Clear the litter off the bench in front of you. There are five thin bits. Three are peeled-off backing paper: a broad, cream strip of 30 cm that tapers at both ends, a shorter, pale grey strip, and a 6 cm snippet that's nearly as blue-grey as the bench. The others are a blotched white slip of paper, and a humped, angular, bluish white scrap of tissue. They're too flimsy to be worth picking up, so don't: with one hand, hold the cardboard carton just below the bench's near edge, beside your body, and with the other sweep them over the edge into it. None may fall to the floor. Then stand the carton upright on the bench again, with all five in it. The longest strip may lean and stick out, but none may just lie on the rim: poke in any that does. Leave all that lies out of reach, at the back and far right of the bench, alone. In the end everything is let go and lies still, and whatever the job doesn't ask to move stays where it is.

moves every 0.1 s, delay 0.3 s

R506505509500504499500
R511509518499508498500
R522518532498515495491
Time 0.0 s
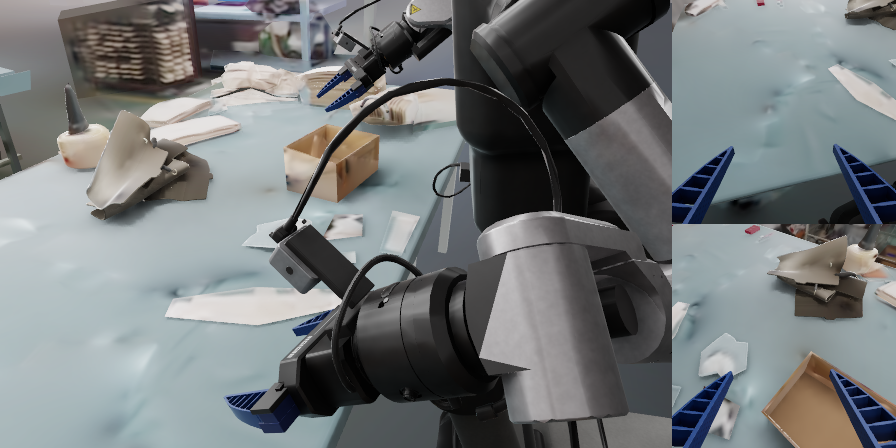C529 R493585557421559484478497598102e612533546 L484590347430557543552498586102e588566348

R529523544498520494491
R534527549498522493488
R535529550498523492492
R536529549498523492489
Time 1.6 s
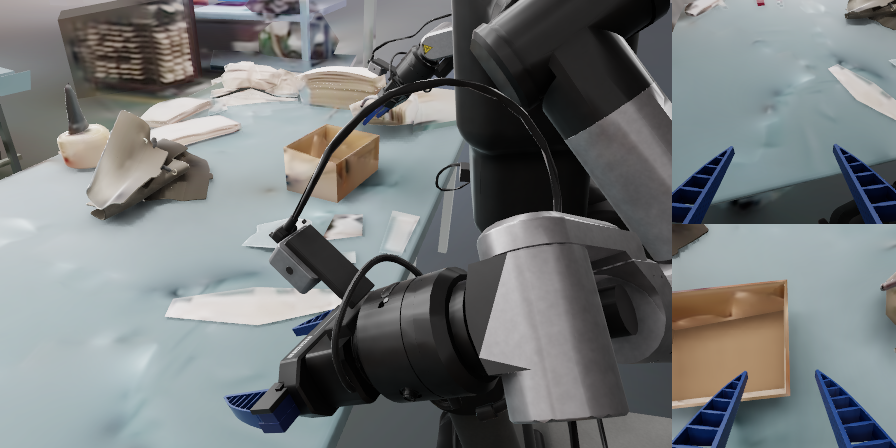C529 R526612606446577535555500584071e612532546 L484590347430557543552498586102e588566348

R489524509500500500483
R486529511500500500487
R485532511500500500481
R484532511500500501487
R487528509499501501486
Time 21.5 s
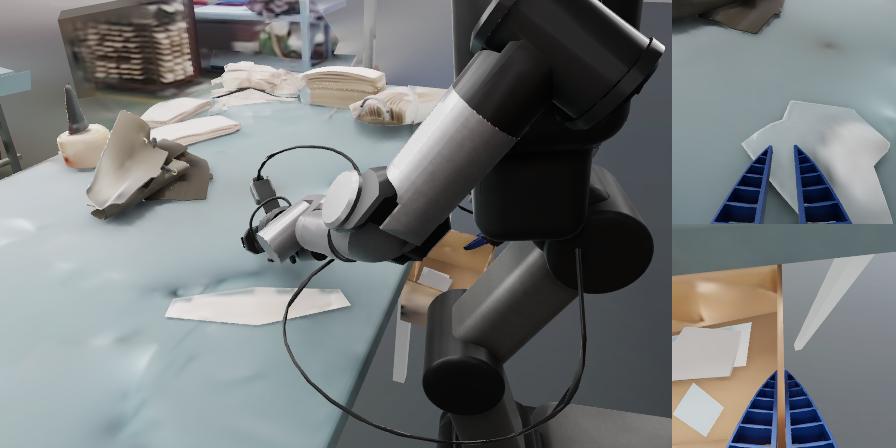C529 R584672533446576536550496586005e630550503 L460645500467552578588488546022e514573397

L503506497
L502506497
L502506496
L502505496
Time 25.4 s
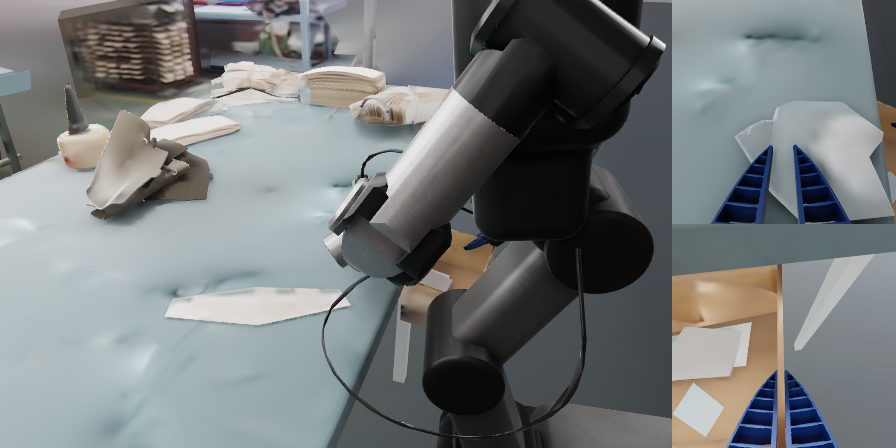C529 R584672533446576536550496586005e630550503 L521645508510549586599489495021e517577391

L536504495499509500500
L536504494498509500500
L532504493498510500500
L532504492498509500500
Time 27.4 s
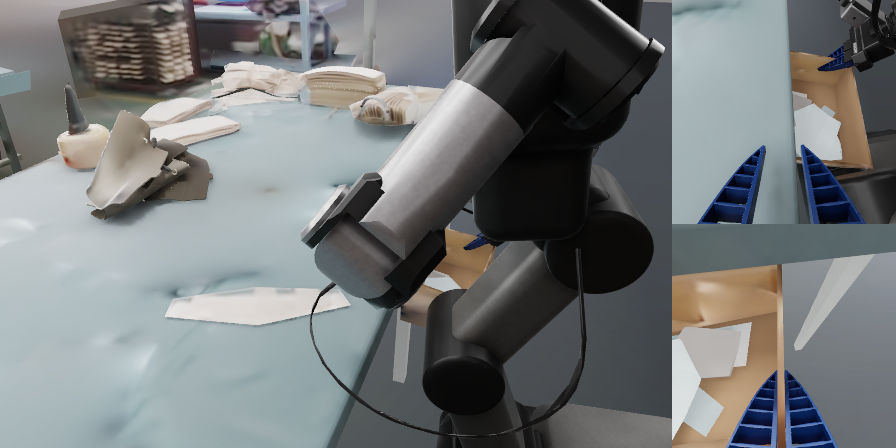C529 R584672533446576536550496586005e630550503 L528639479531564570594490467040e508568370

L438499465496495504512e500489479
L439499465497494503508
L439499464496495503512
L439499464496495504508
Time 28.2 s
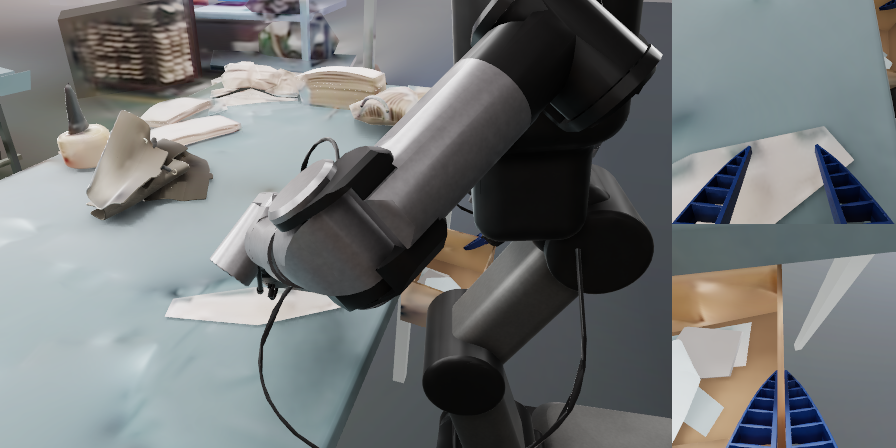C529 R584672533446576536550496586005e630550503 L482641447518576563597495478069e503557357

L452498475498495503509
L460498480498496503505
L471497488499498502500
L479497493499498501500
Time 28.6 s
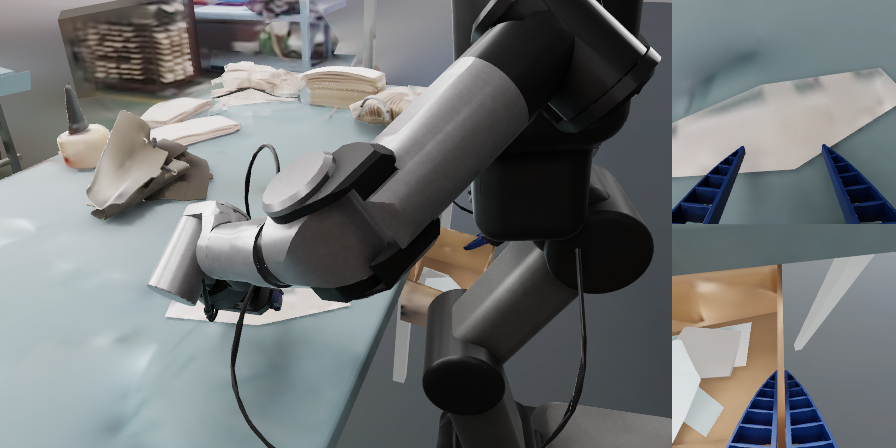C529 R584672533446576536550496586005e630550503 L460642432511580559599498484082e501555359

L489496500
L495496503
L497497503
L497497502
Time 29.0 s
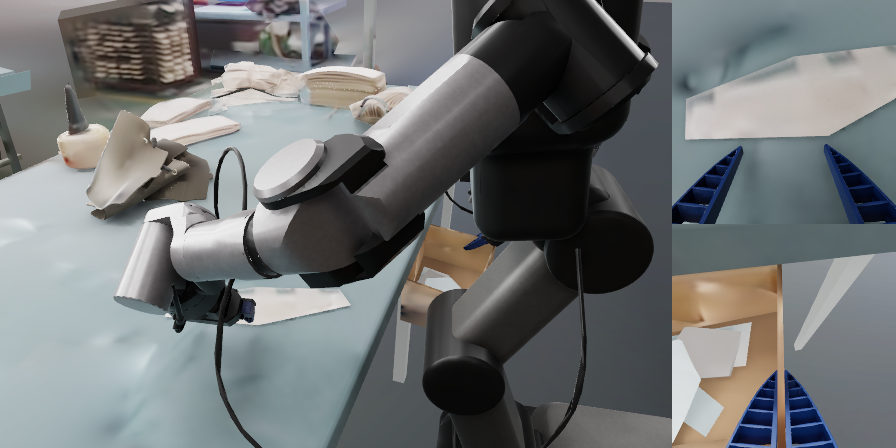C529 R584672533446576536550496586005e630550503 L452642427509581558599499487084e498554362

L497497503
L498497504
L498498503
L499499502
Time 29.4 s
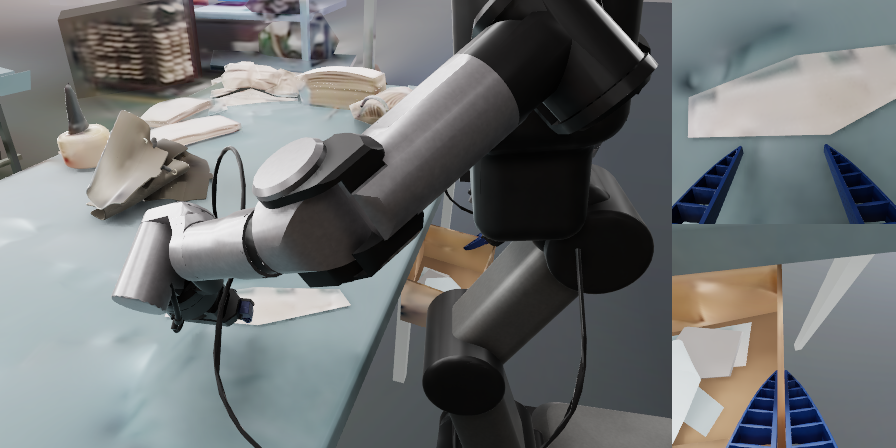C529 R584672533446576536550496586005e630550503 L452642427508581558599499487084e498554362

hold
hold
hold
hold
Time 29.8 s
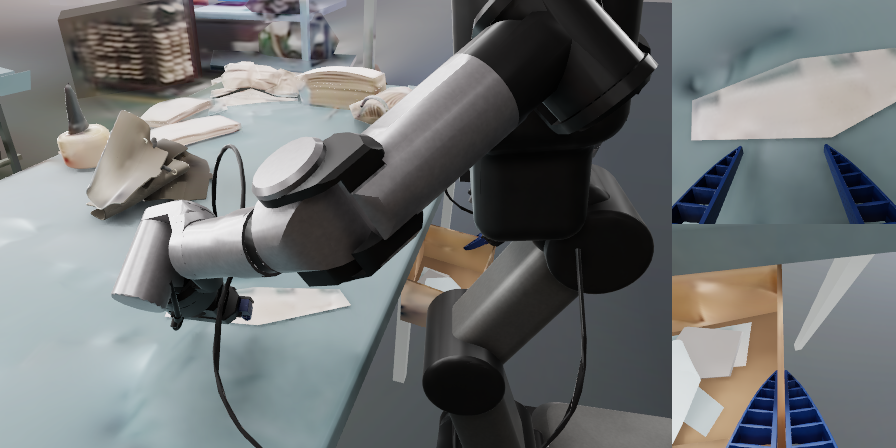C529 R584672533446576536550496586005e630550503 L451641428508581558599500487084e498555363

L499506500
L499512501
L501514502
L501513502
L505508504500498500500
L511503507500495500500
L522502511500491500500
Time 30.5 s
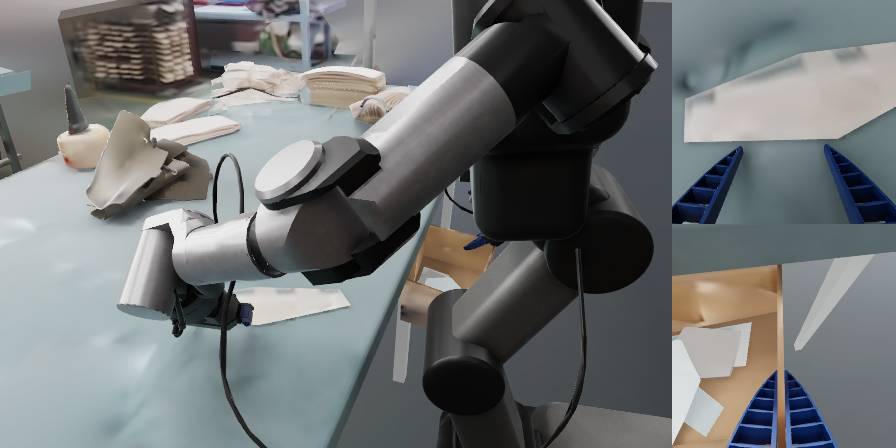C529 R584672533446576536550496586005e630550503 L451646429508581558599500487084e499556364

L530503515500487500500
L536503518499487500500
L526503511499493500500
L524502511500493500500e507502491
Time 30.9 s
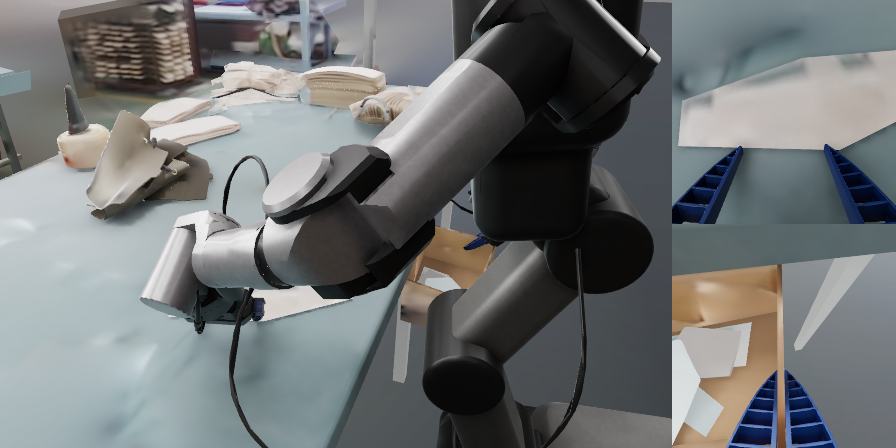C529 R584672533446576536550496586005e630550503 L457646435498580559600500503084e502557359

L517502508500492500500e508505492
L525502515500493500500
L517501512500492500500
L528501522500490500500
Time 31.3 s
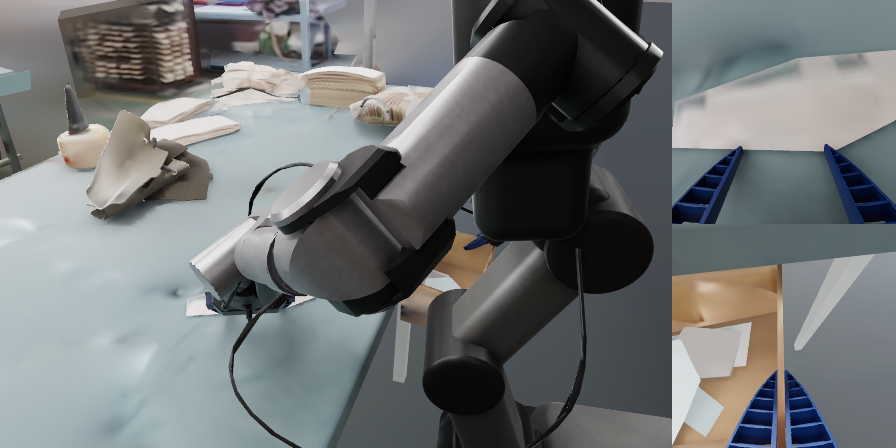C529 R584672533446576536550496586005e630550503 L466647440491581558599500516084e505557353

L529502529500485500500
L534501541501485500500
L528501542501486499500
L500500500500500500500
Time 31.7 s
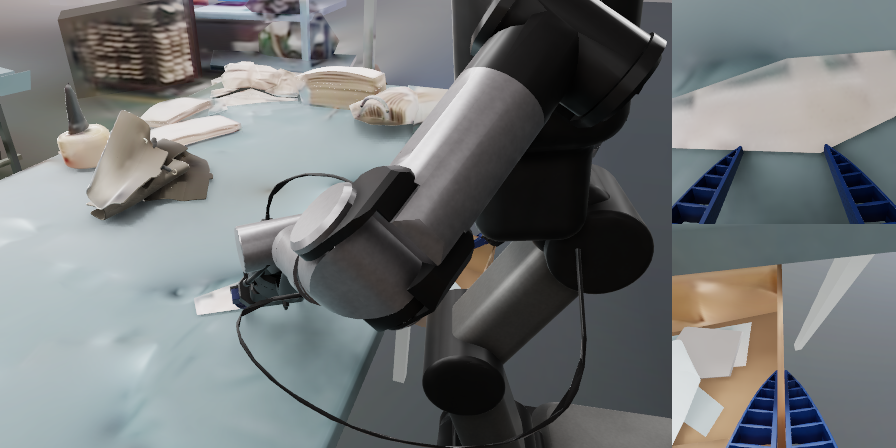C529 R584672533446576536550496586005e630550503 L474647449479581555594501534084e511563354

L500500500500500500500
L479503482495493503500
L503500505
L500502499
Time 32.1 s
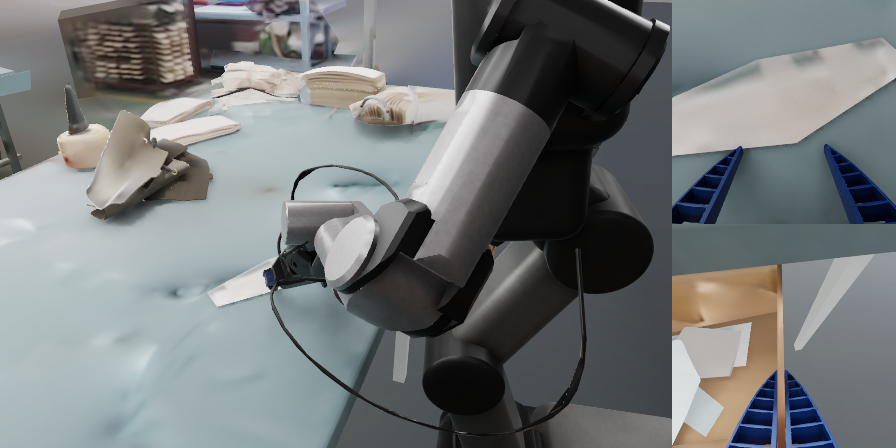C529 R584672533446576536550496586005e630550503 L476647453473581552591502542084e516571359

L500502498
hold
hold
hold
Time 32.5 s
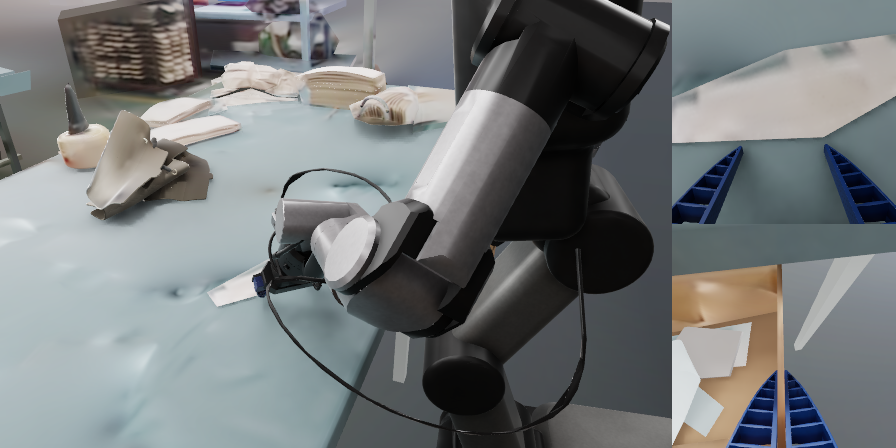C529 R584672533446576536550496586005e630550503 L476647454473581552590502544084e516571359

hold
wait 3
L501495498500501500460
L501489496500501500460
L488490493500504500473
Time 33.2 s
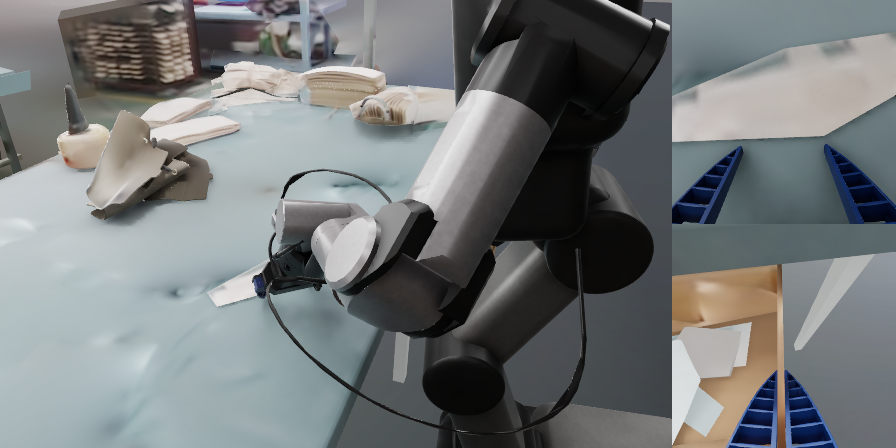C529 R584672533446576536550496586005e630550503 L477647454473581552590502544084e516571358

L475493493501508500492
L461496490501511501516
L456498489501513500517
L454498488501512500526
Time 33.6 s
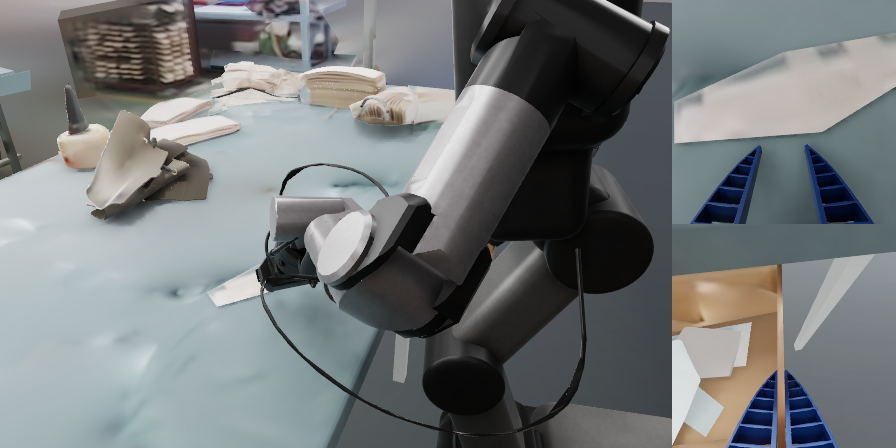C529 R584672533446576536550496586005e630550503 L473644452477581555593501537044e512566357

L454498489501511501518e482488517
L466503492501507501516e493502519
L478507498502504499508
L489509499
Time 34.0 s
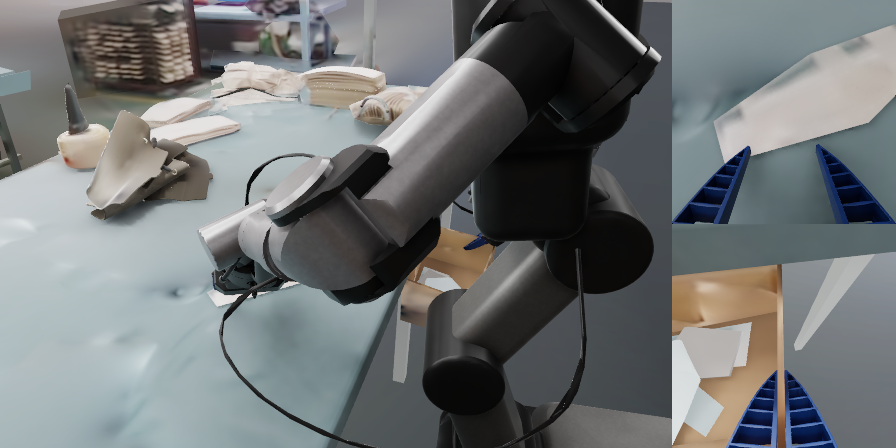C529 R584672533446576536550496586005e630550503 L457643447489580559598501517075e502558360

L495509501
L504505505
L509502507
L517501512501500500500
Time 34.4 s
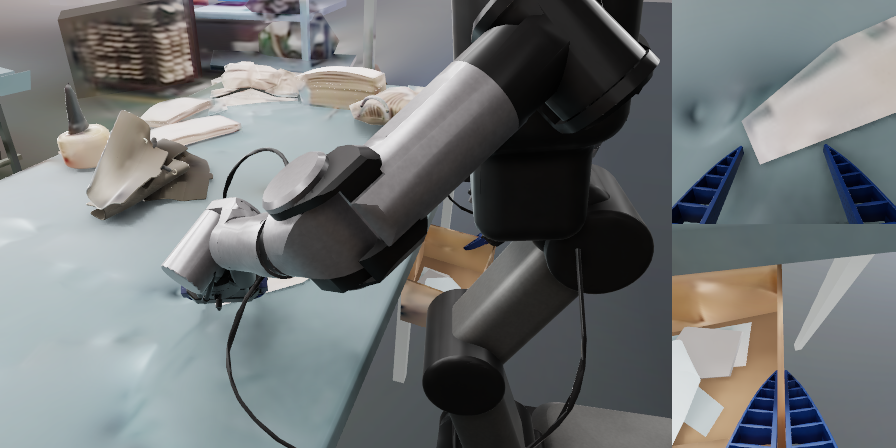C529 R584672533446576536550496586005e630550503 L451647447491579561599501513083e500559365

L521501514
L527501518501500500500
L529502520502500501500
L530502520e510510498
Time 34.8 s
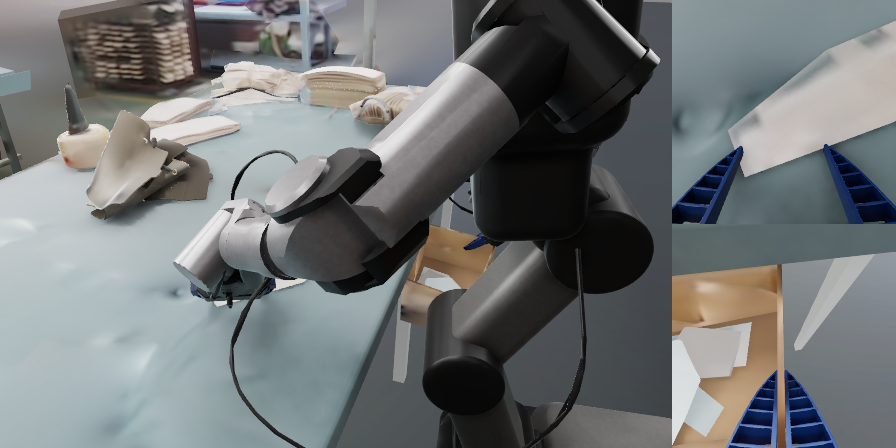C529 R584672533446576536550496586005e630550503 L457647452491578561599500515083e501560365

L531501520502500500500
L532501522
L531502522502499500500
L532501522
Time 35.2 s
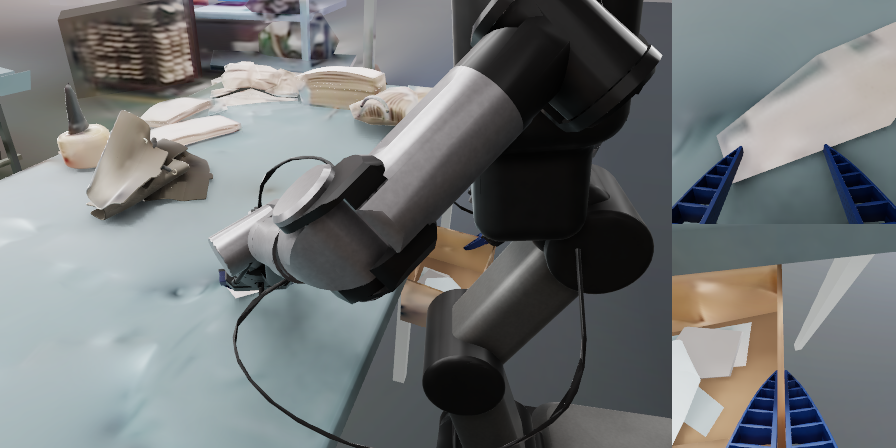C529 R584672533446576536550496586005e630550503 L468647460489577563599501516083e504563365

L532501521502500499500
L532502522
L531502522502499500500
L532501522e526521511
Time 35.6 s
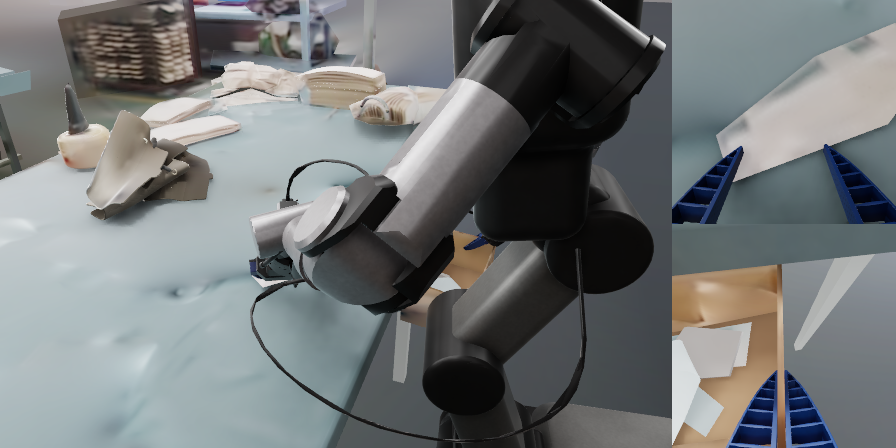C529 R584672533446576536550496586005e630550503 L480647469488575565599501517083e510569367

L531502520501499499500
L531502521502499499500
L531502521
L525490515501500499500
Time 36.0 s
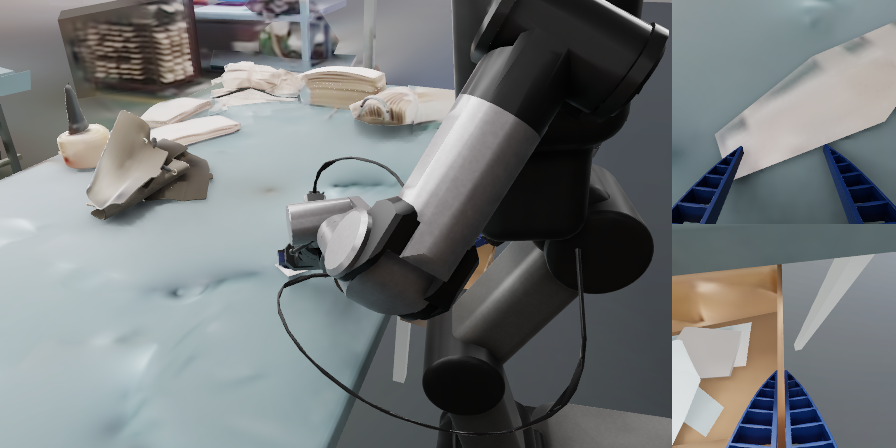C529 R584672533446576536550496586005e630550503 L492647478487574566598501518083e518576371

L519478510502500499500
L513482530507504500479
L512494549511508499479
L512500553512509499471
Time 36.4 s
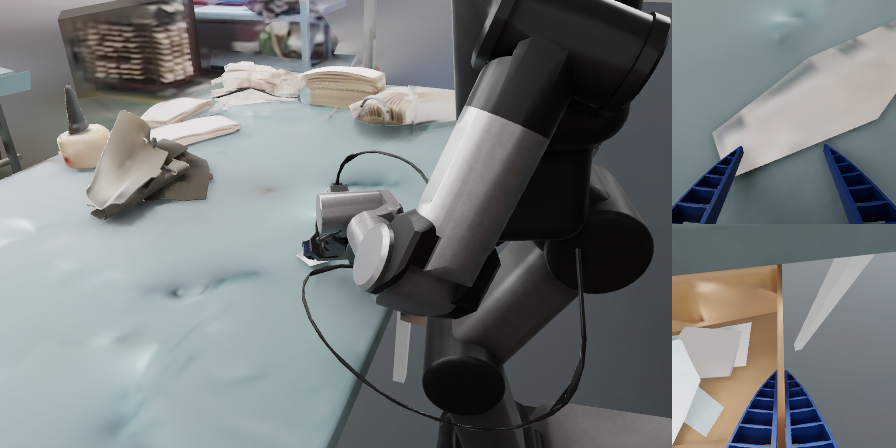C529 R584672533446576536550496586005e630550503 L501643484487572568598500519083e524580377

L510502549511509500481
L509502540508507500480
L506501533506506500488
L505501523504505500490
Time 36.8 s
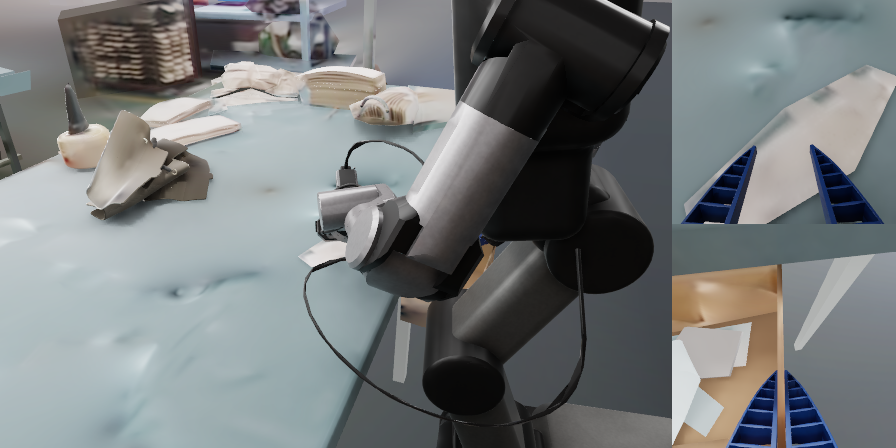C529 R584672533446576536550496586005e630550503 L506642505497559580600496507046e521579386

L501501515503503501495
L501501507e498497509
L500501502
hold
